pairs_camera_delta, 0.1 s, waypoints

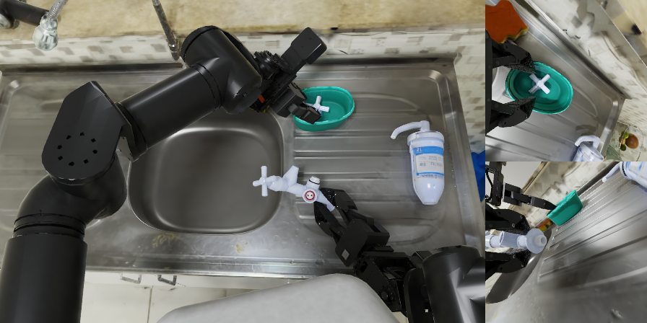R 162 73 795, -36 -52 77, -34 84 41, 24. L 155 -127 891, 57 7 82, 49 77 -41, 45. Camera 852, -10 -38 -92

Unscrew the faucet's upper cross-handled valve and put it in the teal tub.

R: position x=+0 y=+0 z=+0 rotation rx=-0.2 ry=+0.2 rz=-0.6 grip=-24 | L: position x=+0 y=-6 z=-10 rotation rx=+0.2 ry=-0.1 rz=-0.2 grip=+1
